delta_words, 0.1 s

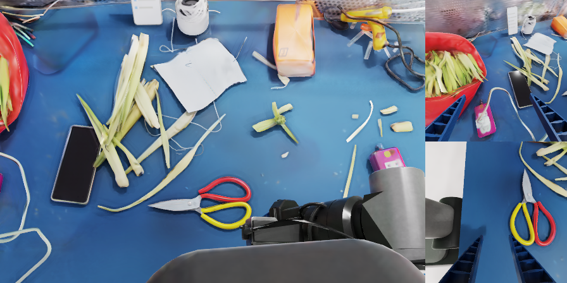R 73 697 66, -59 81 -2, -4 0 100, 40. L -423 534 169, 26 60 76, 95 -3 -30, 101. Camera 779, 0 94 35, 100 0 0

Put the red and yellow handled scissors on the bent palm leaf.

R right 2 down 1 tipaway 0 open 1
